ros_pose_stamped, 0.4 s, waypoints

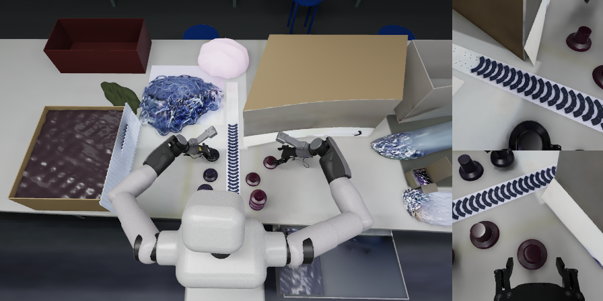R 493 -260 112, 24 55 -80, 92 -40 0, 70. L 534 77 53, 27 -53 -80, -89 -45 0, 42. Camera -112 -23 1326, 46 2 -89, 2 -100 -1
right_pose: {position: {x: 0.4925, y: -0.2604, z: 0.1116}, orientation: {x: -0.792, y: -0.522, z: -0.265, w: 0.173}}
right_gripper: {position: 0.0699}
left_pose: {position: {x: 0.5343, y: 0.0767, z: 0.0526}, orientation: {x: 0.808, y: -0.497, z: 0.270, w: 0.164}}
left_gripper: {position: 0.0422}

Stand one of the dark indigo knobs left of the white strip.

right_pose: {position: {x: 0.4927, y: -0.2606, z: 0.1119}, orientation: {x: -0.792, y: -0.522, z: -0.264, w: 0.174}}
right_gripper: {position: 0.0704}
left_pose: {position: {x: 0.5339, y: 0.0763, z: 0.0381}, orientation: {x: 0.808, y: -0.498, z: 0.269, w: 0.165}}
left_gripper: {position: 0.0265}
